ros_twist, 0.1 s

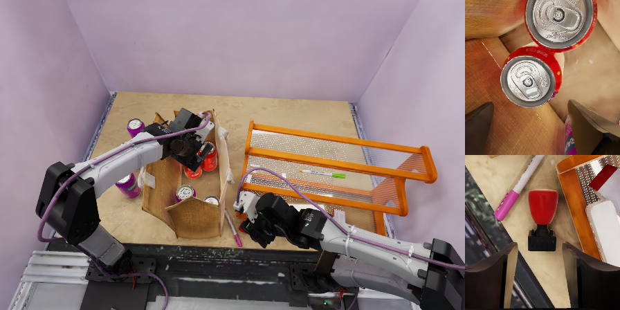R 123 -97 74, 30 51 -80, 88 -48 2, 45. L 336 139 132, 50 -11 -86, -50 -84 -18, 75. Camera -127 -15 860, 55 0 -83, 4 -100 2

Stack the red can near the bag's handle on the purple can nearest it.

right_twist: {linear: {x: 0.037, y: 0.054, z: -0.037}, angular: {x: 0.10, y: -0.06, z: 0.04}}
right_gripper: {position: 0.045}
left_twist: {linear: {x: 0.049, y: -0.017, z: -0.058}, angular: {x: -0.04, y: -0.05, z: -0.05}}
left_gripper: {position: 0.074}
